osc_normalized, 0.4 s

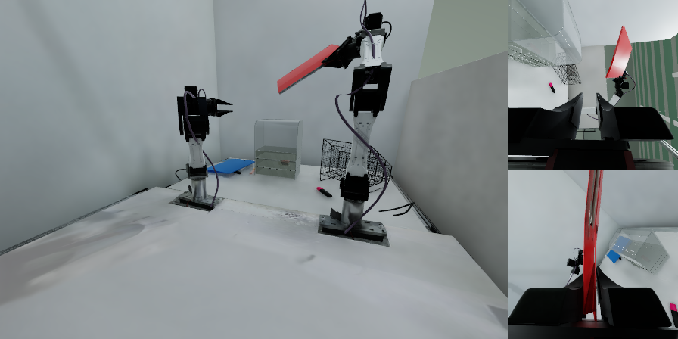R 328 -158 580, 58 82 -3, 52 -40 -76, 11. L 239 267 395, 78 -62 2, -6 -5 100, 25. Camera -700 -224 399, 89 34 -29, 36 -93 0

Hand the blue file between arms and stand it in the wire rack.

[-0.012, -0.083, -0.016, -0.116, -0.161, -0.080, 1.00, 0.034, 0.100, -0.248, 0.031, 0.065, 0.076, 0.32]
